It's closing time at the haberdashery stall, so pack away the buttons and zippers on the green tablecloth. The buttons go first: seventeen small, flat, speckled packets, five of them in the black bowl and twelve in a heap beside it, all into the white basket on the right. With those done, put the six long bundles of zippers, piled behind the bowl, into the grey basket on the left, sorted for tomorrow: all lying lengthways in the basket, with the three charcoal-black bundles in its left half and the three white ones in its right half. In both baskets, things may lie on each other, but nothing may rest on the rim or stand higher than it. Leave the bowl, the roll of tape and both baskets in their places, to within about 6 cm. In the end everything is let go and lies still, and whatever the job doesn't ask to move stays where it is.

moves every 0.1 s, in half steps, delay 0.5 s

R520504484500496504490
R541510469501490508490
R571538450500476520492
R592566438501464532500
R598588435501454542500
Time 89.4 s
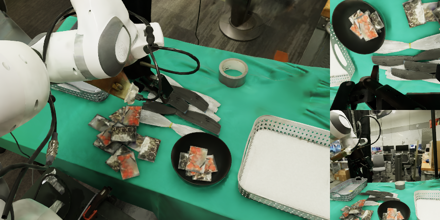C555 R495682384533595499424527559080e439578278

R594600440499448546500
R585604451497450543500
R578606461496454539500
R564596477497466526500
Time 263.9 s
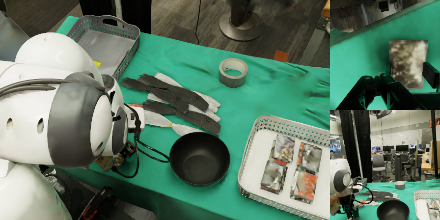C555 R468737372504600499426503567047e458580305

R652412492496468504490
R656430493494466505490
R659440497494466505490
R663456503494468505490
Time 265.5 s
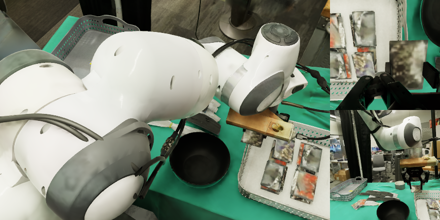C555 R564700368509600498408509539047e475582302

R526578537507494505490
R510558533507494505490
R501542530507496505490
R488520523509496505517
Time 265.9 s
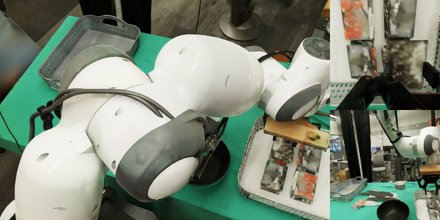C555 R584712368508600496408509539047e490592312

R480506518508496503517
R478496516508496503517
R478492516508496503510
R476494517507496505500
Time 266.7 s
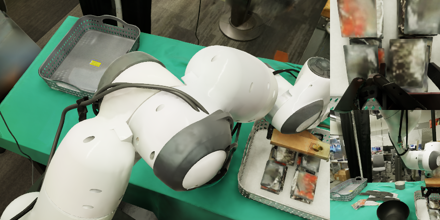C555 R590727369507600495408508538063e499601318

R479492510
R485492508
R490492503
R496496500
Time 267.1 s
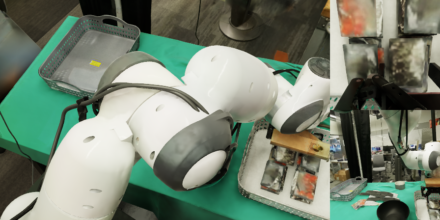C555 R590727369507600495408508538064e499601318

hold
hold
hold
hold
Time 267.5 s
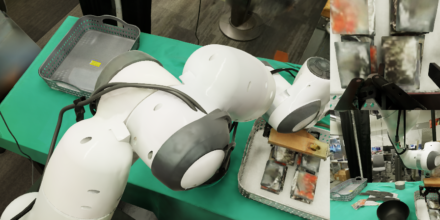C555 R587727371505600498407505536064e499600318

hold
hold
hold
hold
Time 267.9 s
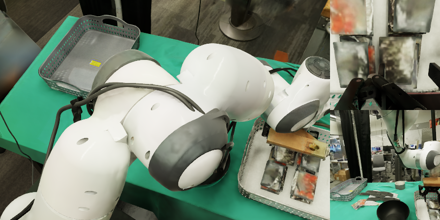C555 R586726371505600498407505536064e498599318

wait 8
R500466502500500500516
R496432502500500500516
R471388509500506500514
R445354514498510502506
R398348527498522502500
R361356535498530502500
R327392539498538502500
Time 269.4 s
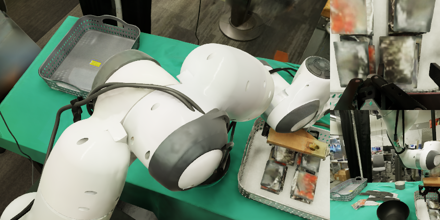C555 R587725372506600499407506536070e497599317

R309424535496542502500
R302456531496546500500
R302474529496546498500
R304490529496544498500
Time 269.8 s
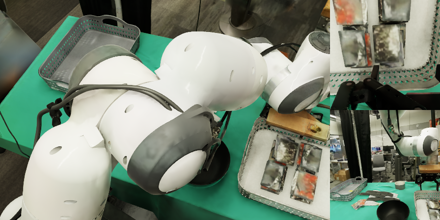C555 R582708377505600500409505541080e490592314

R308500531496540496500
R314512530497530494500
R318520530497522494500
R322530527497514492500
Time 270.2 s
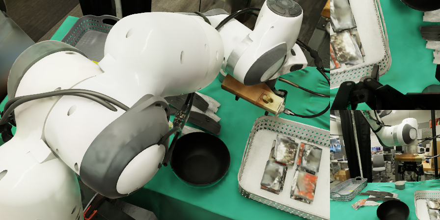C555 R556696388503600501419502559080e476584309

R326536527497508492500
R329546522497506492500
R331552520499504492500
R341560515499504492500
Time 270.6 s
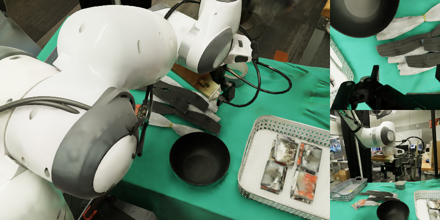C555 R530696395502600500430501572080e468581305

R350568512499502494500
R372576508497502494500
R390580504497502494500
R422582500497502494500
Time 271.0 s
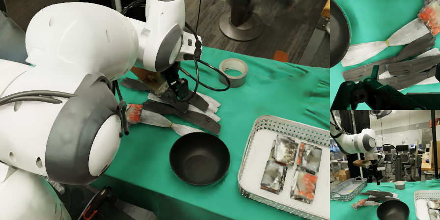C555 R498704403502600499434501575080e462580306

R443584498
R472560497
R487534495
R498512496
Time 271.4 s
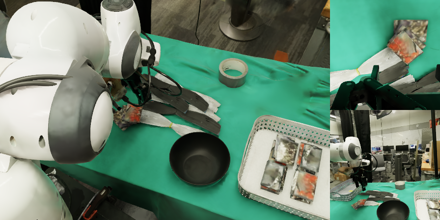C555 R475713406502600500434502575080e459581310

hold
R502496498
R502496498
R500496498
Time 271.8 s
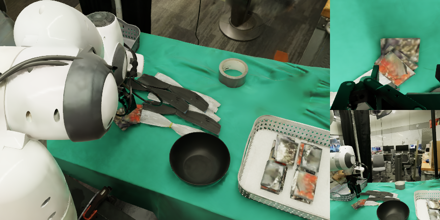C555 R465724406503600499434503575080e459584316

R498496498
R498496498
R498496498
R500496498
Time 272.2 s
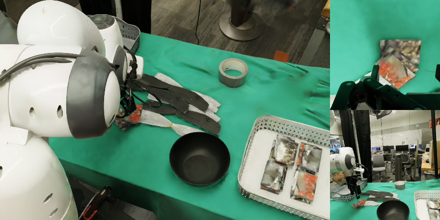C555 R465726406503600499434503575080e460584317

R500496498
R500498496
R500498496
R500500496
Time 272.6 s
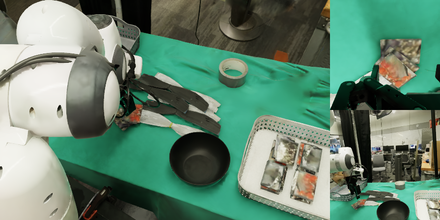C555 R465726406505600499434504575080e459584317

R500500496
R500500496
R502500496
R502500496
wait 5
R513486505498522500500
R523470510494544501500
R534468518490566503500
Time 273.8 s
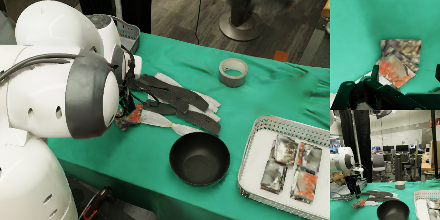C555 R465725406505600499434504575080e459584317

R539470528488580505500
R540482534489588509500
R538494536489590511500
R536516538491582513500
R538536538491574513500
R526540533493550511500
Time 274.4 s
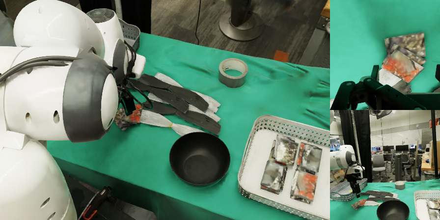C555 R469722405505600494452508587080e459584316

R515534529495528511500
R503524526497514508500
R497516525499508508500
R496512521501506506500
